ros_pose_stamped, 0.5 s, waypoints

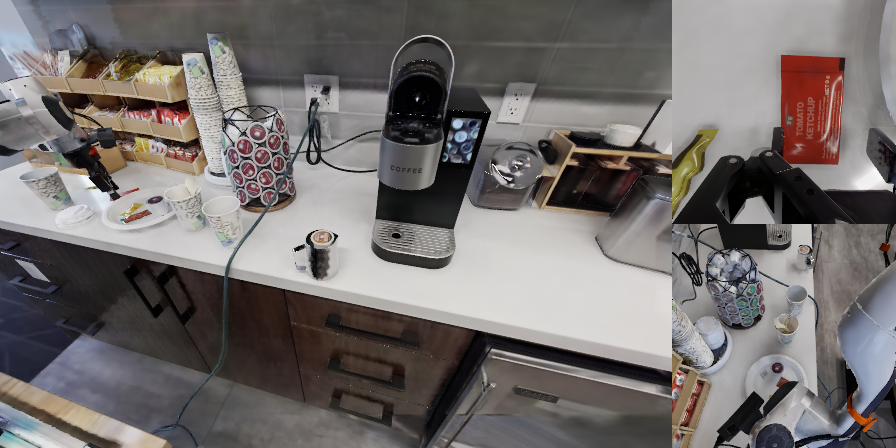R 597 340 22, 15 -10 -98, -60 -80 -1, 65. Camera 68 -581 473, 76 24 -60, 29 -96 -1
pose: {position: {x: 0.5972, y: 0.3401, z: 0.0217}, orientation: {x: 0.943, y: -0.318, z: 0.089, w: 0.025}}
gripper: {position: 0.0654}

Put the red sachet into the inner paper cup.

pose: {position: {x: 0.5979, y: 0.3527, z: 0.0102}, orientation: {x: 0.942, y: -0.325, z: 0.082, w: 0.029}}
gripper: {position: 0.0647}
